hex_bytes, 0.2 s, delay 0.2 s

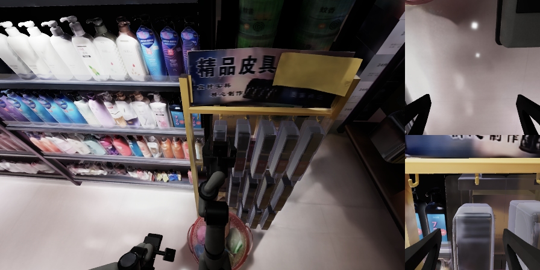R 38 507 398, 7 -9 99, 100 1 -7, 63. L -252 952 113, 1 100 0, -15 0 -99, 90. Base. Camera 1511, -3 77 64, 100 4 0

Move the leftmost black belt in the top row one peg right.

82081171880982A80448A800800800800800800010800800800
